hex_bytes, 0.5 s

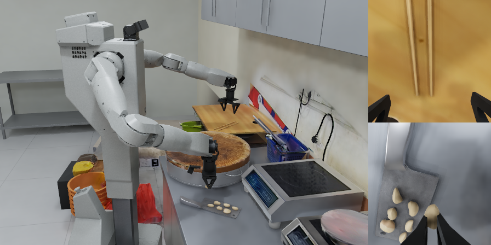R 122 848 1424, 2 100 1, 11 -1 99, 10. L 320 734 2254, -1 100 -3, -68 2 73, 89. Camera 935, 0 34 94, 100 0 0

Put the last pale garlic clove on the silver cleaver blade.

7D572D966806804803FFF800800800800800800000
